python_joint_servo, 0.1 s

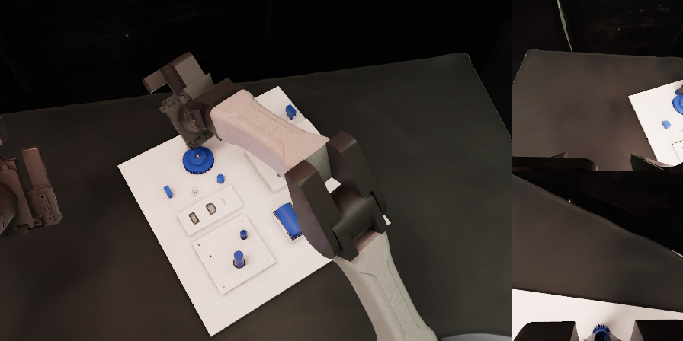R joints 25 136 115 -32 0 0, 515 -4 32, 53 26 -81, 44 -90 0, 13. L joints -1 72 71 -40 -1 0, 340 245 219, 75 0 -66, -1 -100 -1, 72. Camera -4 -3 809, 47 -12 -87, -25 -97 0
right.servo_j([0.443, 2.379, 2.009, -0.564, -0.008, -0.005])
right.gripper.move(0.013)
left.servo_j([-0.020, 1.260, 1.243, -0.700, -0.015, 0.000])
left.gripper.move(0.072)

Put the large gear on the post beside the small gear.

right.servo_j([0.444, 2.391, 2.013, -0.576, -0.009, -0.003])
right.gripper.move(0.000)
